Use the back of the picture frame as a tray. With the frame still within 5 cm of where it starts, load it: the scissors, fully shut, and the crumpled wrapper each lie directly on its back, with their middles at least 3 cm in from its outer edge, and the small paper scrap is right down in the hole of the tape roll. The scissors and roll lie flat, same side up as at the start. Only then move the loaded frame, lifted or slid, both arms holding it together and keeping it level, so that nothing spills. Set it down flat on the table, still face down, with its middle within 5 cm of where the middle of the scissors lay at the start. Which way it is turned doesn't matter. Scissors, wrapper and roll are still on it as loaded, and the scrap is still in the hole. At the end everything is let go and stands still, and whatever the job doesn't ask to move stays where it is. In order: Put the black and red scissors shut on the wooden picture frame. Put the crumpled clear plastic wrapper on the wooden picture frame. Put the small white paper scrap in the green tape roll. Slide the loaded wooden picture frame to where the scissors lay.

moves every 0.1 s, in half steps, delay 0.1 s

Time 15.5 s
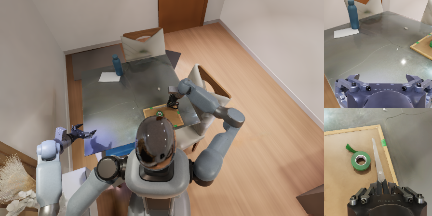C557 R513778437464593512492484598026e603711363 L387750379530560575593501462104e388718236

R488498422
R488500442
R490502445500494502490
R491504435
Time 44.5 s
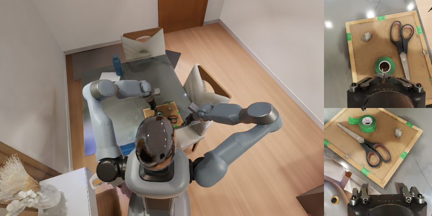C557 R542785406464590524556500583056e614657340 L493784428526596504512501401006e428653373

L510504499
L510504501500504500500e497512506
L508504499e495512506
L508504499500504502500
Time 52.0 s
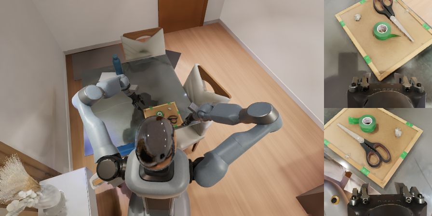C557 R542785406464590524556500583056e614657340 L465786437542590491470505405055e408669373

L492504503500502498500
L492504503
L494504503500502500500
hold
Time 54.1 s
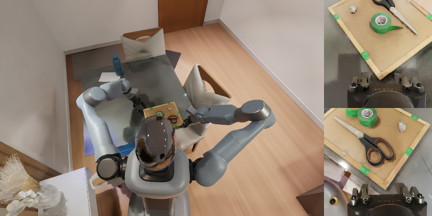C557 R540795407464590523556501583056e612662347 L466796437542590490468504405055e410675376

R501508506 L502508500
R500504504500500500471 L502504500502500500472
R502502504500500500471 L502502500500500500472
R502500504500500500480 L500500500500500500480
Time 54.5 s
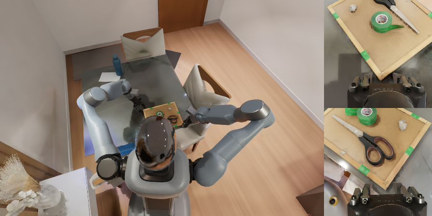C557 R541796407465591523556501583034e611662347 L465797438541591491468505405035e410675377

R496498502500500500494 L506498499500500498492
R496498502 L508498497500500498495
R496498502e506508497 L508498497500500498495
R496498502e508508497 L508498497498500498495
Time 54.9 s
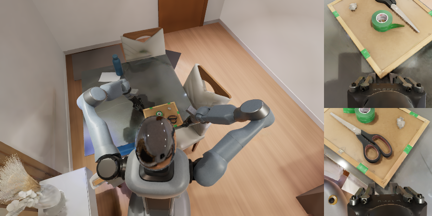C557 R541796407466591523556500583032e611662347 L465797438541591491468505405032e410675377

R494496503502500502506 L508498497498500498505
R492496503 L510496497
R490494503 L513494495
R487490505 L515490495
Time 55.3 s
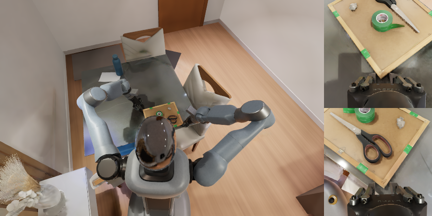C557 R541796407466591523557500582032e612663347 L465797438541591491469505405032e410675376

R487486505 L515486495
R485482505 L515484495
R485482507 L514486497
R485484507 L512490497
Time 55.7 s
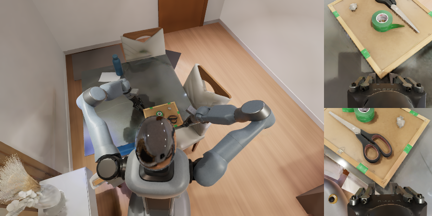C557 R542795407466591523557500582032e612662347 L465796438541591491469505405032e410674376

R485486507 L512494497
R485488507 L512494497
R483488506 L512494497
R483488506 L512494497
R485488507 L512494497
R485488507 L512494497
R483488506 L512494497
R483488506 L512494497
R485488507 L512494497
R485488507 L512494497
R483488506 L512494497
R488488517502496504500 L514494503
R491488529502494504500 L515494510500496498500
R494488540504494502500 L516494516500494496500
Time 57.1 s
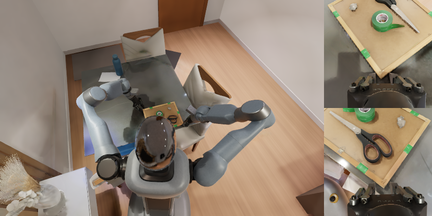C557 R542795408466592521555501583032e611662347 L465796438541591491470504405032e410675376

R491488533504496502500 L515494512
R489488531504496504500 L513494511
R490488535504494504500 L515494514500498498500
R494488542504494504500 L516494516500496498500
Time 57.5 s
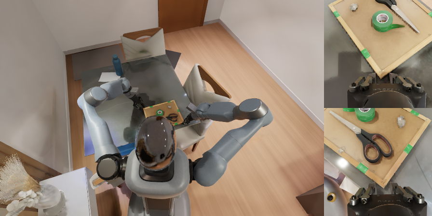C557 R543795413465592520553501585031e610663350 L466796441541591492472505404032e411676377

R494486542504494504500 L516494516500494498500
R492486537504496504500 L515494514
R490488537504494504500e499510508 L515494514500496498500
R490488537504494504500e499512508 L514496516
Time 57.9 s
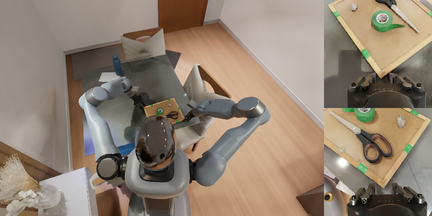C557 R545795419464591519549501587031e608664352 L466796444541591494476504403032e412677378

R492488539504496504500 L516494516500496496500
R492488539504494502500 L516494516500496496500
R490486541504494502500 L514494516500494498500
R490486535504494504500 L514494516
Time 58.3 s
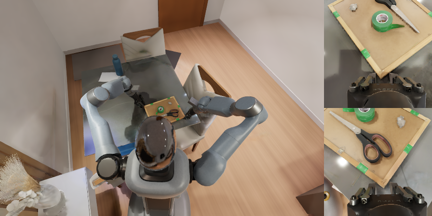C557 R546795424464592518547501588031e607665354 L467796447541591495479504402032e413678379

R490488535504494504500 L516494516500496496500
R490488537504494504500 L514494516
R488488539504494504500 L514494516500496498500
R490488539504494502500 L516492518500494498500
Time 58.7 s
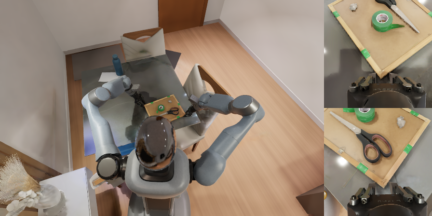C557 R547795430463591517544501590031e604667357 L467796449542591497482505402031e415679379

R490488539502494502500 L516494518
R489488533502494504500e497514510 L514494516500496498500
R490488535504494504500e499516508 L516492516
R490488535504496504500 L518492516500496496500
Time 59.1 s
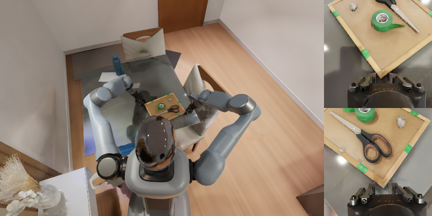C557 R549795436463591516541501591031e602669360 L468796453542591498485504401031e416681380

R490488537504494504500 L516492518500494496500
R488488537502494504500 L514494518500494498500
R488488537502494504500 L516492518
R488488535504494502500 L514492516502496498500
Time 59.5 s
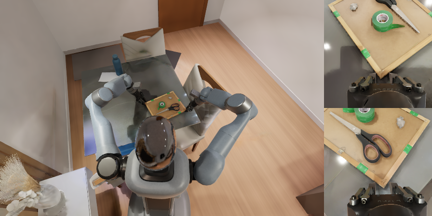C557 R550795442462591515538501593031e600672363 L469796456542591500489505401031e418682381

R489488533504494504500 L514494516
R489488533502494504500 L516494516500496498500
R490490537502494502500 L518492518500494498500
R488488539502494502500 L516492520500494496500
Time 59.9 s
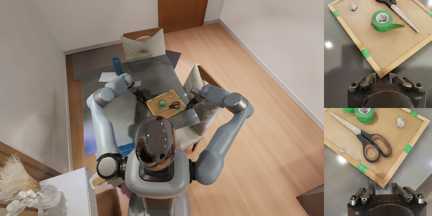C557 R551795446462591513535501594030e597674365 L469796458541591501492505400031e419683382

R488488537502494504500e488522515 L516492520
R487490533504494504500e493522511 L514492516500496498500
R487490533504494504500 L516492516
R487490533502494504500 L516492518502496498500
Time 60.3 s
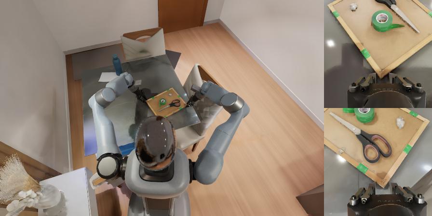C557 R552795452461591512532501595030e595678368 L470796461542591502495504400031e420685382

R486490535502494504500 L516492518502494496500
R487490533502494504500 L516492518500494496500
R487488531502496502500 L516492516
R487490529502496502500 L514492516
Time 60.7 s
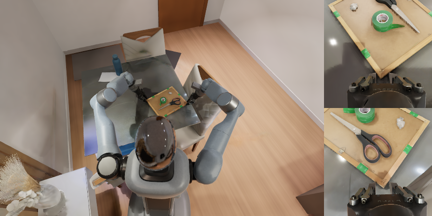C557 R553795458461591511529501596030e591682371 L471796464542591504499505400030e422686383

R485490527504496504500 L515492514500496498500
R486492523504496504500 L515492512
R484492518 L515492512
R482492518500496504500 L513492511502498498500
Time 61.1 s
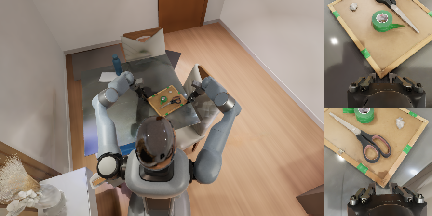C557 R554795461461591511528500596030e588685373 L471796465542591504500504400030e423688383

R484492516 L513492509e496508500
R484490518502496502500 L515492508e496510500
R482492516 L513494507500498496500
R480492514 L511494507
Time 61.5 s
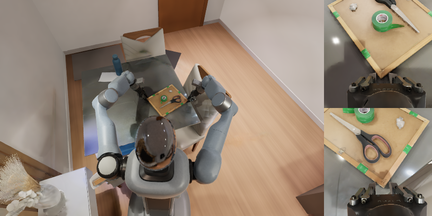C557 R554795464461592510526501597030e586687374 L472796467541591505502505400030e423689384

R481492510 L512492505
R483494510 L513494507
R483494512 L513496509
R483496512 L513496511
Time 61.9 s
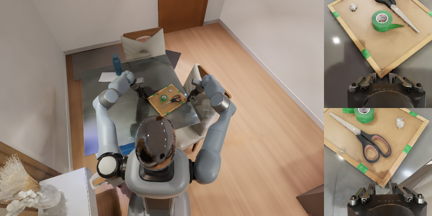C557 R555795465461591510526500597030e584689375 L472797468541591505502505400030e424691384

R483498512 L513496513
R483498510 L513496511
R483500510 L513498511
R481502510 L513500509
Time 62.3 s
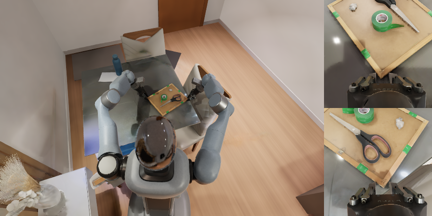C557 R555795467461591510526500597030e583691376 L472797470542591506502505400030e426693385

R481502506 L511500507
R482500502 L512500503
R480500498 L512498501
R480500498 L512498499
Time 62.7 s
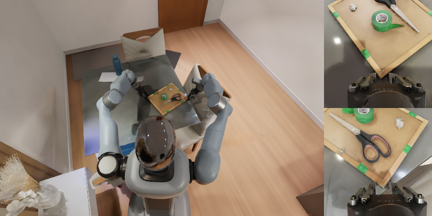C557 R555795468461591511526500597030e582692376 L472797471542591506502505400030e427694385

R480500498 L510500499
R480500498 L510500499
R480500498 L512498499
R480500498 L512498499
R480500498 L510500499
R480500498 L510500499
R480500498 L512498499
R480500498 L512498499
R480500498 L510500499
R480500498 L510500499
R486500497500496504527 L504498498500500498526
R494500497500496504527 L498498500500500498526
R500490500500500502519 L492488499500498500519
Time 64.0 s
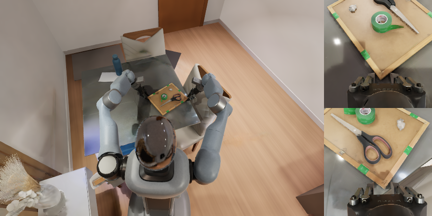C557 R553795467459591509524501597054e582692376 L474797470543590505502505400053e427693385

R510476503500502500505 L483476504500498502505
R510468503 L483468506
R508476501 L485478505
R506480499 L485478505
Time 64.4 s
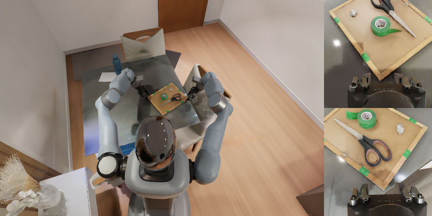C557 R554790468458590510524500597056e583690376 L473792470543590506502505400055e426691384

R506476499 L488476503
R506470499 L488470503
R508468499 L488468503
R506474499 L488474503
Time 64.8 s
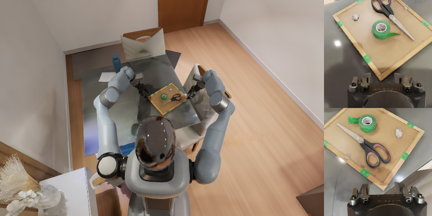C557 R554785468458590510524501597056e583687375 L473787470543590505502505400055e425688384

R504476500 L488474503
R504474498 L490472503
R504470500e515486491 L490470503
R506472501e515488491 L492472503e488490495
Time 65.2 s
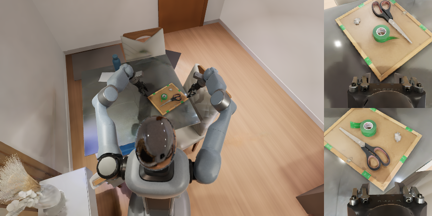C557 R555780468459591510524501597056e584684375 L473781470543590505501505400055e424685383

R500484500 L490484503
R502494498 L492494503
R502500498 L490502501
L490502503
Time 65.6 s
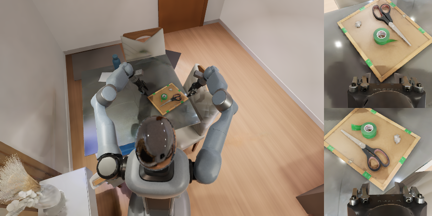C557 R554778467458590509524501597056e586683374 L473779470543590505501505400055e423684383

R504500500 L490500503
R504500500 L488500503
R504498502 L492500503
L496500502
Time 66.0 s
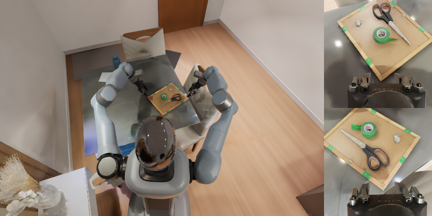C557 R555778467458590510524501597056e586683374 L472779471543590506502505400055e423684383

L496500502
hold
hold
hold
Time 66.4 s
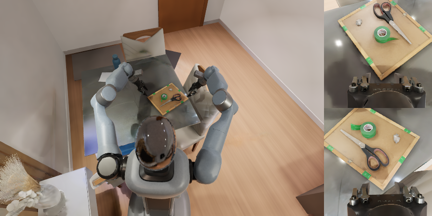C557 R555778468459590510524501597056e586683374 L472779471543590506502505400055e423684383

hold
hold
hold
hold
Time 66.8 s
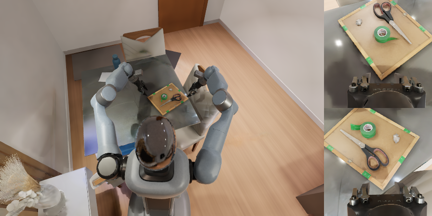C557 R555778468459590510524501597056e586683374 L472779471543590506502505400055e423684383

hold
hold
hold
hold
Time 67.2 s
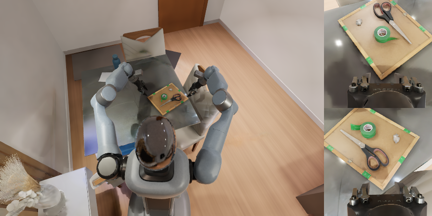C557 R555778468459590510524501597056e586683374 L472779471543590506502505400055e423684383

done
